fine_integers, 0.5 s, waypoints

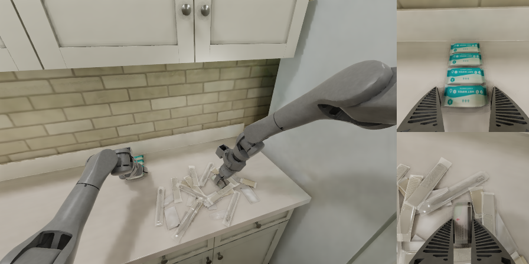R 640 -79 18, 32 23 -92, 60 -80 0, 38. L 687 373 16, 59 21 -78, 33 -94 0, 115. Base. Camera 52 22 651, 86 1 -50, 1 -100 -1
64029,-7855,1813,-28099,-9294,-5780,3801,68659,37312,1646,-28178,-4783,-9956,11484,0,0,0

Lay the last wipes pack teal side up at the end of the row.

63829,-7856,2013,-28074,-9330,-5771,3306,68658,37512,1846,-28087,-4818,-10069,11574,-21,16,-2
